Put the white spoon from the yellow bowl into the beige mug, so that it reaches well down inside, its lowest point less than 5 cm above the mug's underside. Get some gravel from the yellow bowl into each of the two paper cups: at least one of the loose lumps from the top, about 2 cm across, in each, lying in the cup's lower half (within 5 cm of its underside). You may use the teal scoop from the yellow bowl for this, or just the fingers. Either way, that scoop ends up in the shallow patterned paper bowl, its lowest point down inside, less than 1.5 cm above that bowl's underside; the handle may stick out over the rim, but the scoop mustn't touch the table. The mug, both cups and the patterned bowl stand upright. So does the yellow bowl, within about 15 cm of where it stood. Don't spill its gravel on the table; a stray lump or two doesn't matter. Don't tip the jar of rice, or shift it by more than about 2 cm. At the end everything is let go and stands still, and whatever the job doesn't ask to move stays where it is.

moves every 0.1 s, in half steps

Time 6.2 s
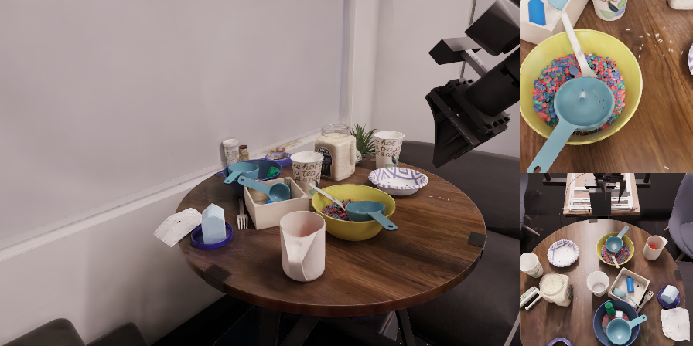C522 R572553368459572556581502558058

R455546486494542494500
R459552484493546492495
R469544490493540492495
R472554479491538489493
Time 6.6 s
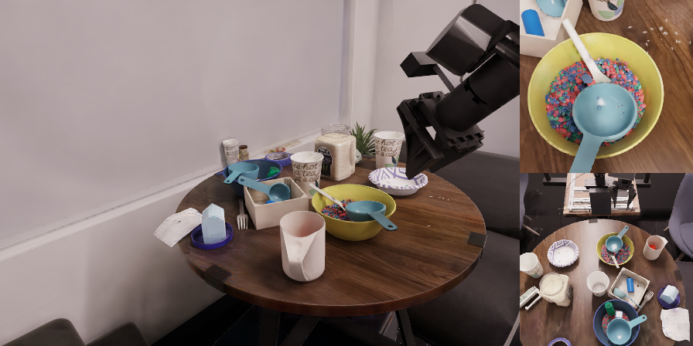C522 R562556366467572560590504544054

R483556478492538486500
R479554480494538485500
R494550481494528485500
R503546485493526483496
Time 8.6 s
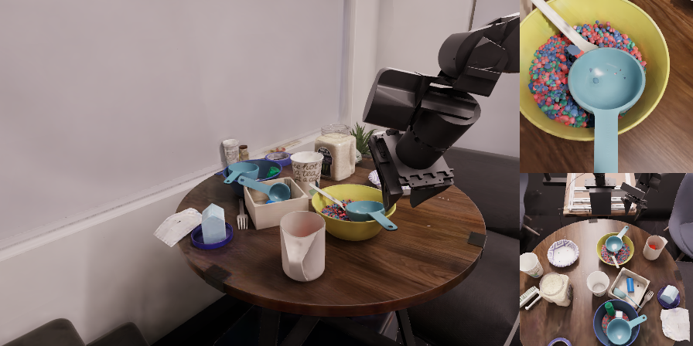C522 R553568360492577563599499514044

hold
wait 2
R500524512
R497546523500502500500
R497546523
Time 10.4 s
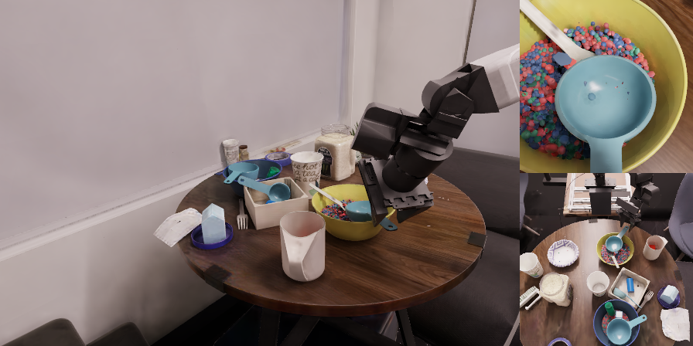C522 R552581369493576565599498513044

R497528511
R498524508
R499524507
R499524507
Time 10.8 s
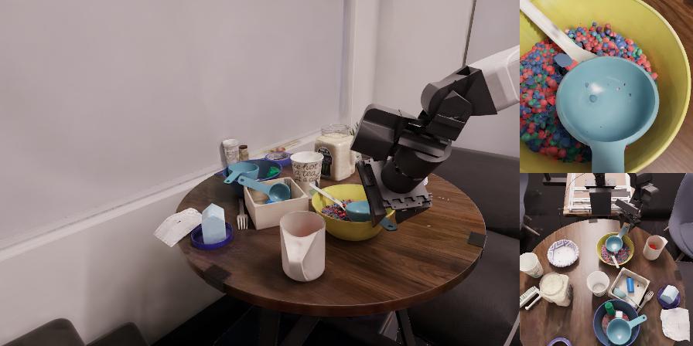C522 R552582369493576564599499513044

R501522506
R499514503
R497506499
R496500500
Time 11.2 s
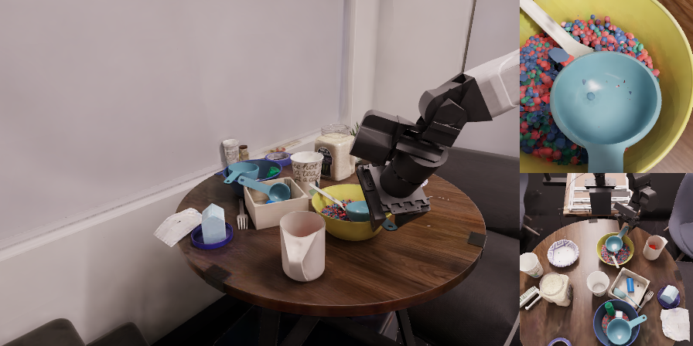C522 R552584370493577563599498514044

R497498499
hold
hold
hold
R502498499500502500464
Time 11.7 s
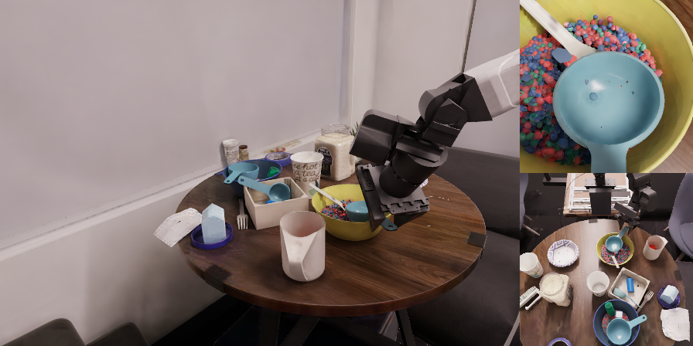C522 R551584370492577563599499514038

R500498500500502500464
R502498499500502500477
R502498499500500500492
R502498499500500500492
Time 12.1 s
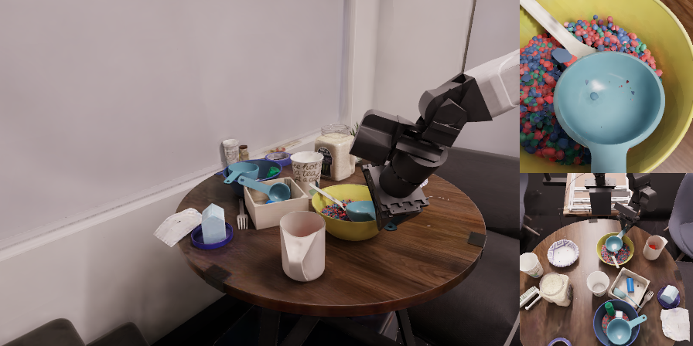C522 R551584370492577563599499514017

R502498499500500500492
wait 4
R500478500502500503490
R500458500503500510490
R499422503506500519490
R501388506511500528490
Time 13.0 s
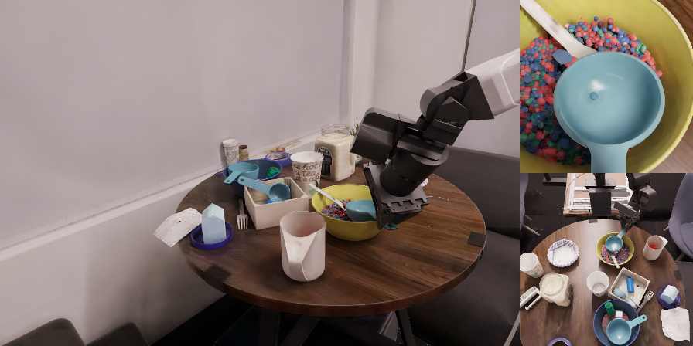C522 R551582370490577563599501514017

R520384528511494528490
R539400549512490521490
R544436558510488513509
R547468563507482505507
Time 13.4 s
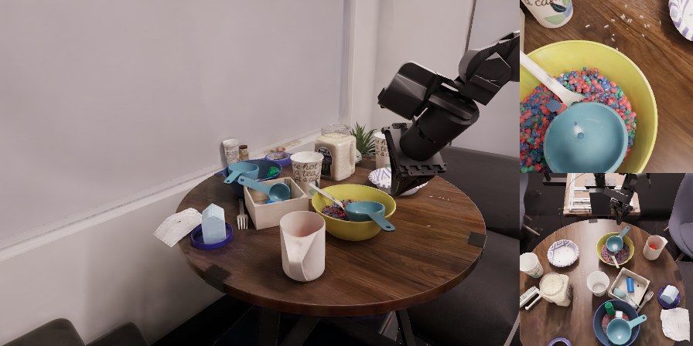C522 R558570377483573566598509515005

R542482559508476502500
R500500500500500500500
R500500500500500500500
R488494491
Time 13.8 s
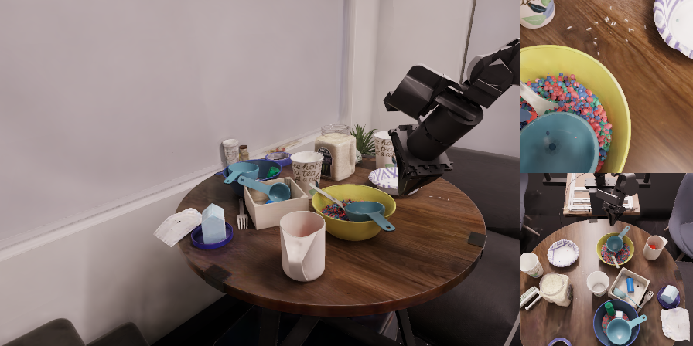C522 R563572380484574565598507517007

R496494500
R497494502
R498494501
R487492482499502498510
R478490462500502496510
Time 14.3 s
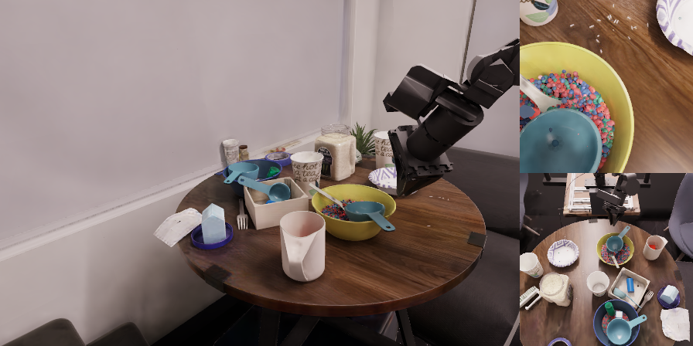C522 R562572379484575565598506517015

R468484442499504494519
R461480430499506494513
R468480435498508492507
R488486463501510493500
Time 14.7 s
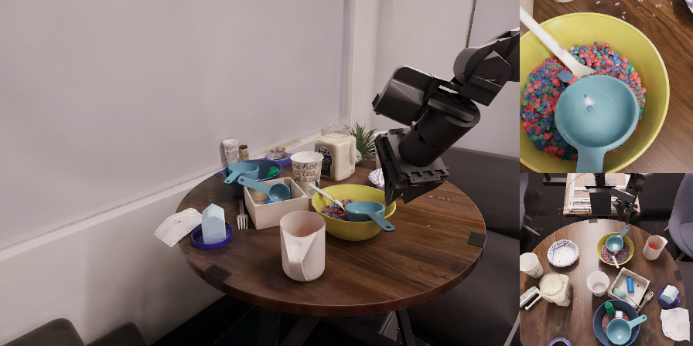C522 R555570368484576563598505519031

R499490473502510492514
R502492476502510492515
R493488476503508494507
R487486473503506496500
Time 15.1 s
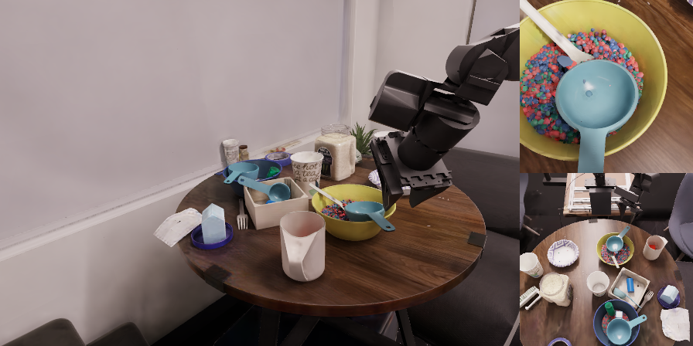C522 R555571364489577562599501516046

R489486476503506496500
R492486482503506496500
R494488485503506496500
R493488483503504496500
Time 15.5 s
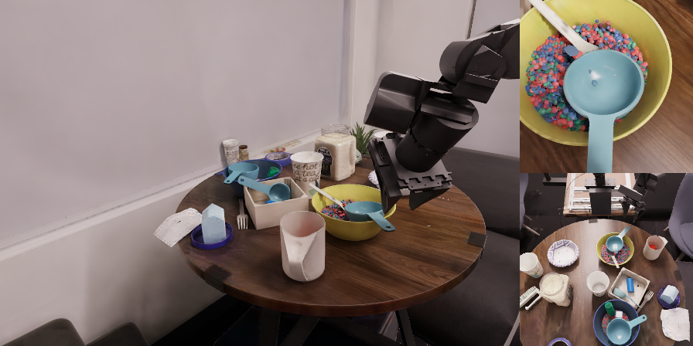C522 R553570361491578562599500514046

R493488483
R493488488
R494488494
R496488500
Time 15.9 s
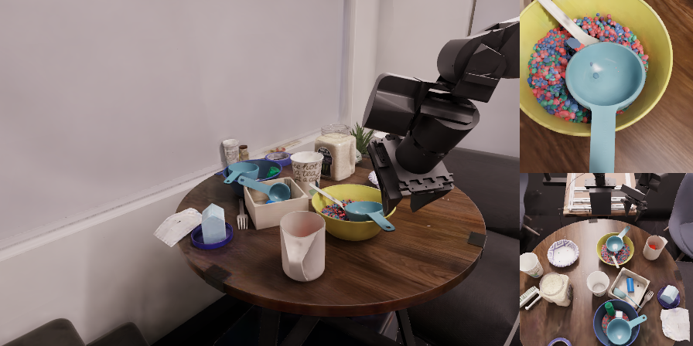C522 R553570359492578562599499514046

R496490500
R496490500
R496490500
R496490500
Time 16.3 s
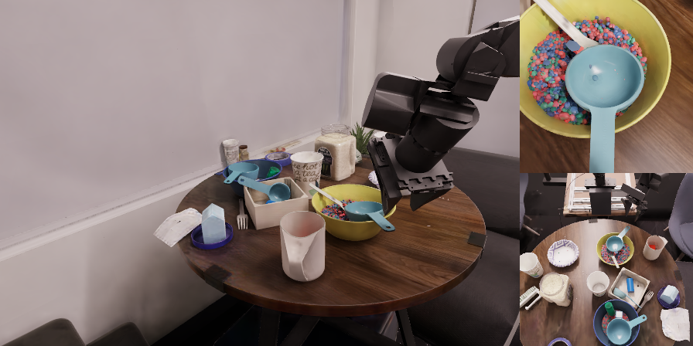C522 R553569360492578563599499513046

R496494500
hold
hold
hold
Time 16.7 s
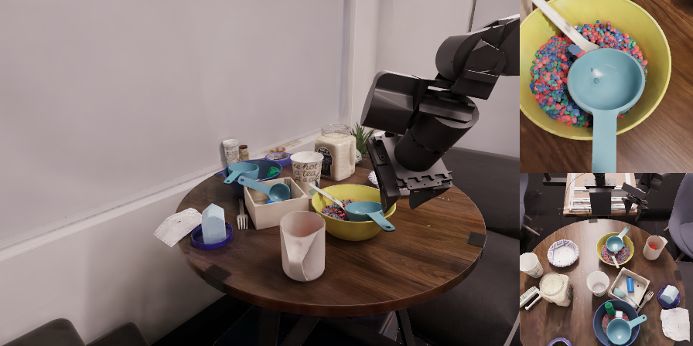C522 R552568360493577563599499513046

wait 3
R497522511500502500500
R495546524499504498500
R497544523
R493552529
R499552535
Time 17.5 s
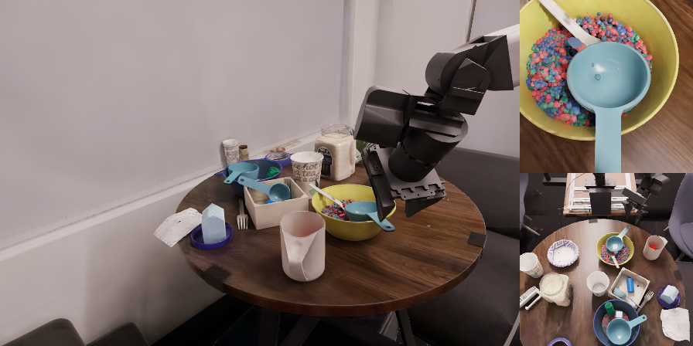C522 R551573360494577563599497513046

R499552539499504503500
R499550535
R496544530
R496538525
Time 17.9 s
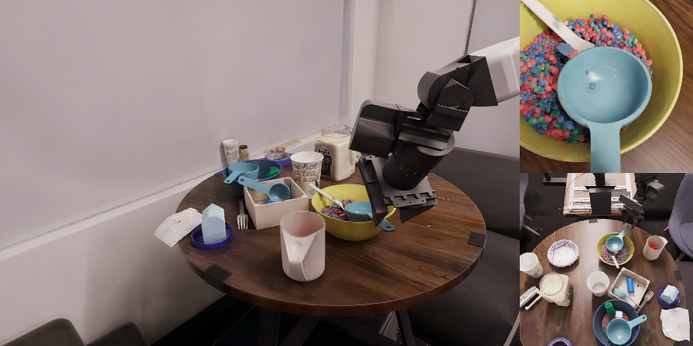C522 R551578365496577564599498510046

R497534523
R501532522
R503534521
R505534520
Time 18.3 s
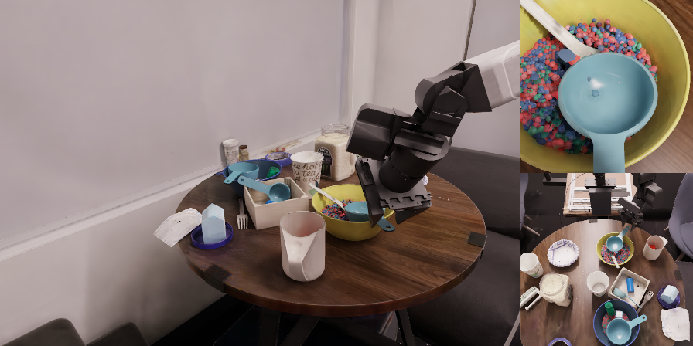C522 R550580367495577564600498510046

R504534519
R503530514
R503526510
R504522507
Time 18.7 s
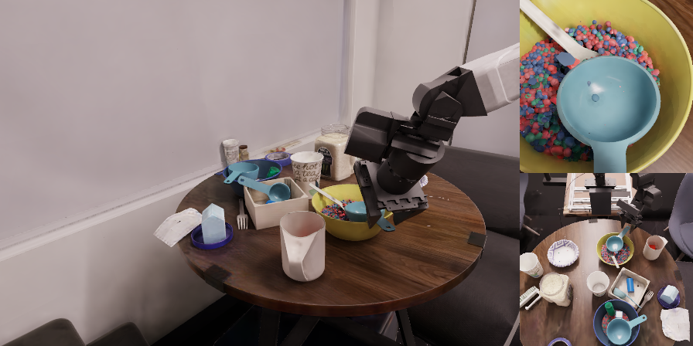C522 R550581369495576564600498510046

R506522506
R507522505
R506518503
R501510502
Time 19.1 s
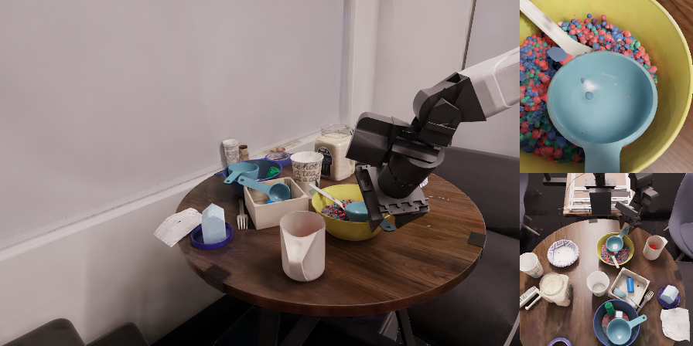C522 R551584369495577563599497510046

R496502500
R495500498
R499500498
hold
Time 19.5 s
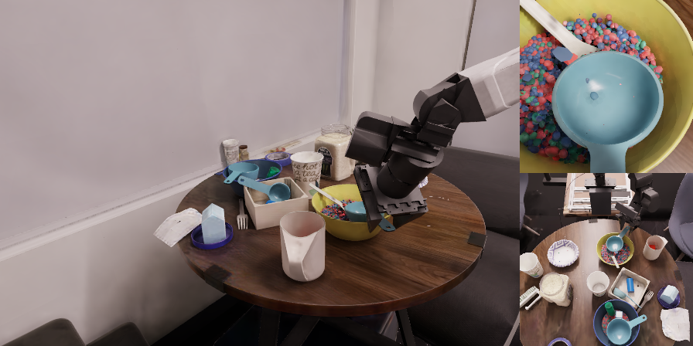C522 R551584369494578563599499511046

hold
R502500499502500499463
R502500499502500499463
R502500499502500499477
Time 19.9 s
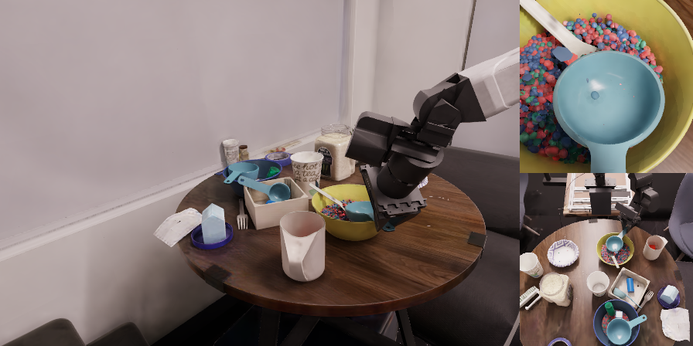C522 R551584369494578563599499511017

R502500499502500499492
R502500499502500499492
R502500499502500499492
hold
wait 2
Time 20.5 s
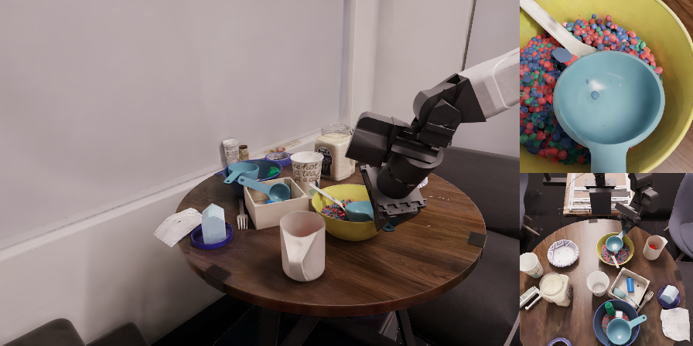C522 R551584370494577563599499511017

hold
R503480501502502503490
R501458502503502510490
R502422503506500519490
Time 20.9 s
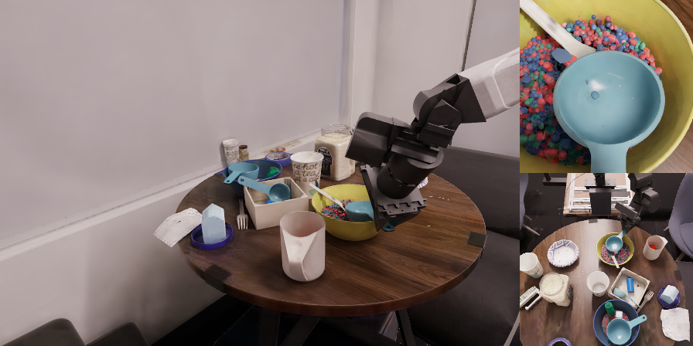C522 R551584370494577563599498511017

R501388506508500527490
R516382525511494528490
R529390548512488525490
R540420558510486517490
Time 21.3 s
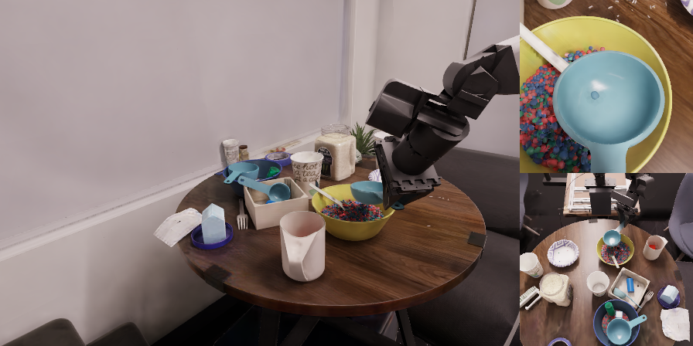C522 R554574371487574566599506513017

R544448567506482510490
R539464565505478509490
R537466562507474508490
R536458565508472509490
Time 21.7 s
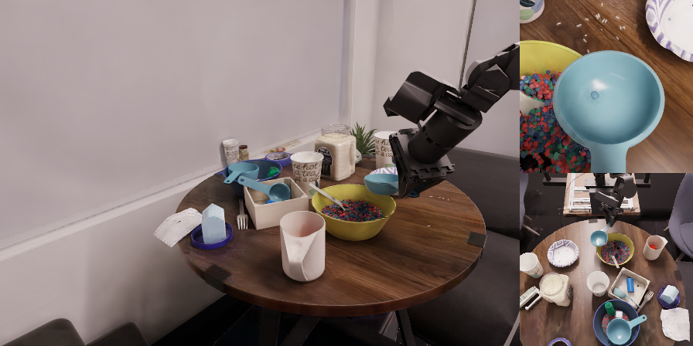C522 R567574383486575565598502519017

R531452567511470512490
R531452567511470512490
R534454568512470509490
R534454568512470509490
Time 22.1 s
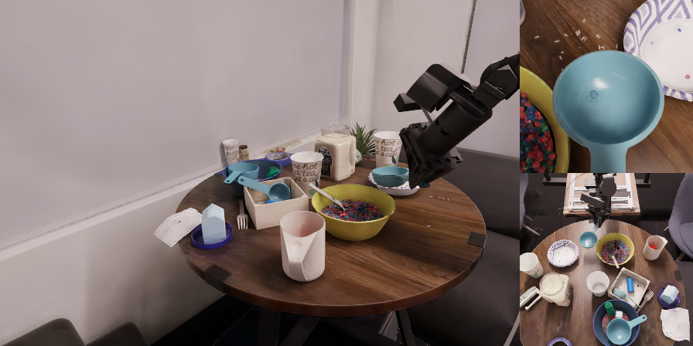C522 R576575393481575563596501528017

R534454568512470509490
R536454569514470508490
R536456569514468508490
R535458567514468508490
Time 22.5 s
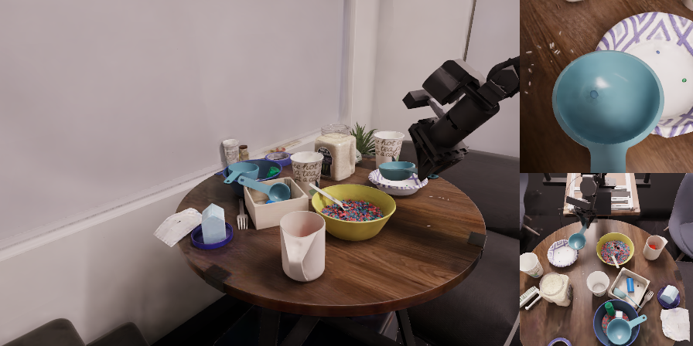C522 R586575403476575561593500537017

R534470564514470508490
R531484563514472508490
R525498557514474508490
R512498542511478508490
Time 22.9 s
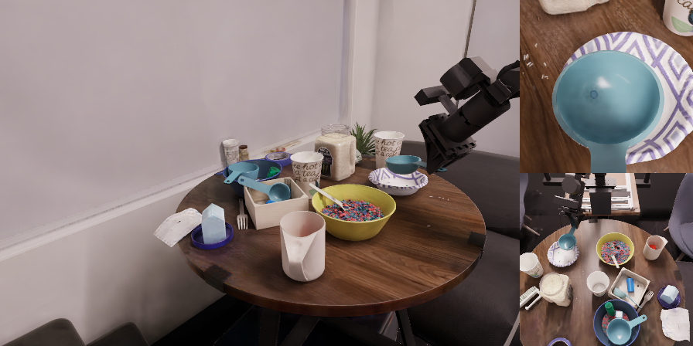C522 R593576411471574561590499543017

R502508536510482506490
R496514530507486505490
R498516529507490505490
R502514529506492506490
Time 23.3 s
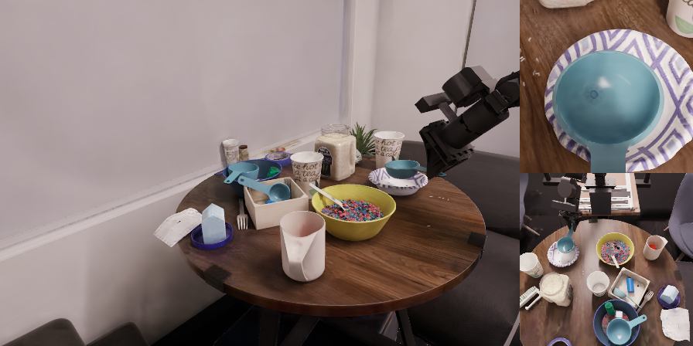C522 R595580414468573560588499548017

R503506526508494507490
R499500526508494507490
R498496524508494507490
R496496525508494507490
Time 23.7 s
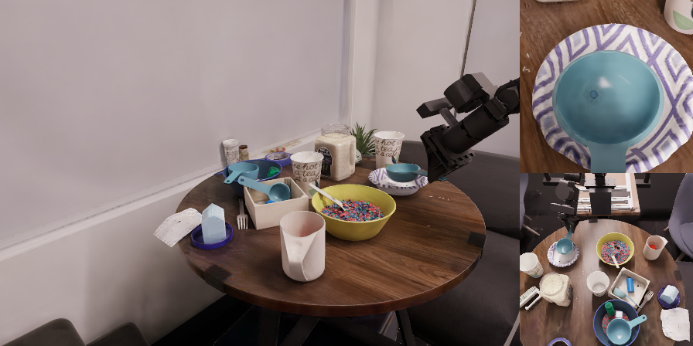C522 R597584416467573560587499549017

R498500522506496506490
R498500522506496506490
R496496518506496506490
R495492516506496506490
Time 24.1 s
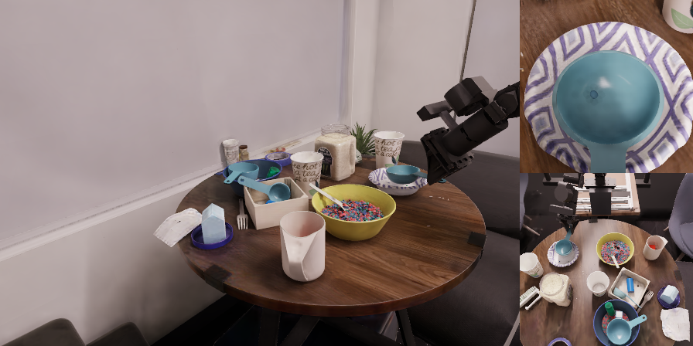C522 R598586417467573560587499550017

R494488515506496506490
R494486515506498506490
R493488513506498506490
R495488512505498504490
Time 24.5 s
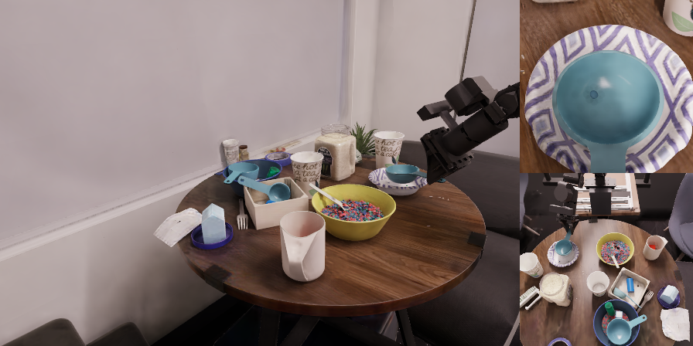C522 R598585418466572561587499550017

R495488512505498504490
R498492508
R497492506
R496494505
